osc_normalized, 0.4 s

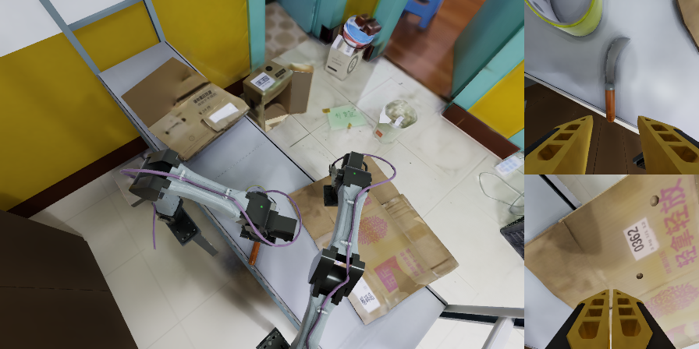R 454 -45 72, 11 5 -99, 73 -69 5, 0. L 176 32 99, 2 -2 -100, 55 -84 3, 52. Camera 63 -106 914, 29 33 -90, 75 -66 0

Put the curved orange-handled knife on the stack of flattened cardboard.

[-0.001, 0.000, 0.000, 0.008, -0.009, 0.002, 1.00, 0.001, -0.002, 0.001, -0.002, 0.003, 0.000, -0.12]
